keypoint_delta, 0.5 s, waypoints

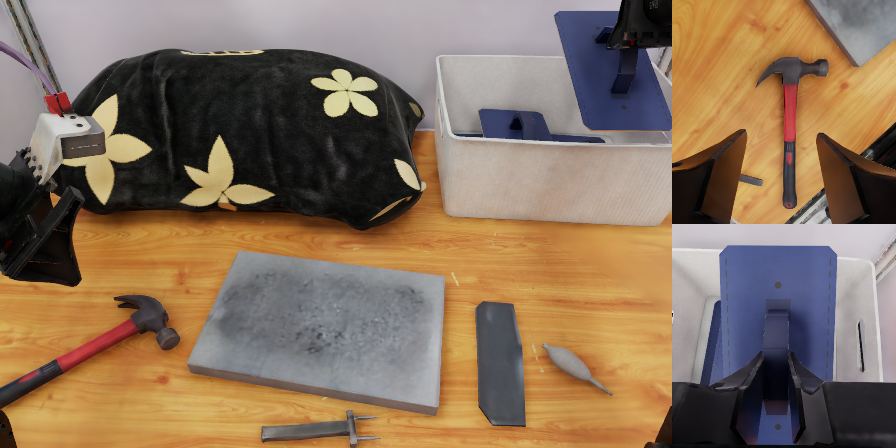R 389 278 686, 1 44 90, 100 0 -1, 20. L -309 394 395, 45 82 35, 62 -1 -78, 66. Camera 549, -1 67 75, 100 2 0

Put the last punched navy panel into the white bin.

R506517569536500500496500498 L500500500503500496497500503
